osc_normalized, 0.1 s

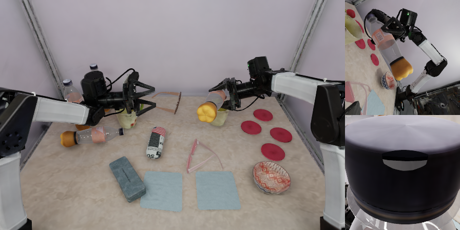R 488 -155 180, 16 90 -40, -32 -34 -89, 61. L 407 78 237, 10 -100 1, -39 -3 92, 94. Camera -170 3 654, 76 0 -65, 0 -100 0

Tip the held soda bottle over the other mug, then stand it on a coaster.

[0.000, 0.000, 0.000, 0.000, 0.000, 0.000, 0.30, 0.000, 0.000, 0.000, 0.000, 0.000, 0.000, -1.00]
